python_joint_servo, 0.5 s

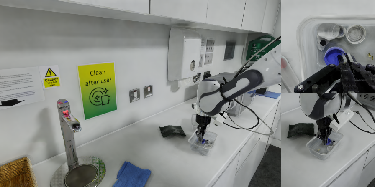R joints -15 7 9 -129 0 136 -22, 530 -58 17, 0 0 -100, -27 96 0, 5. Camera 143 647 523, 76 -58 -30, -61 -79 -1
arm.servo_j([-0.258, 0.122, 0.149, -2.250, 0.002, 2.375, -0.384])
arm.gripper.move(0.005)

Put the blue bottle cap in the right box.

arm.servo_j([-0.256, 0.060, 0.142, -2.224, 0.016, 2.288, -0.399])
arm.gripper.move(0.000)
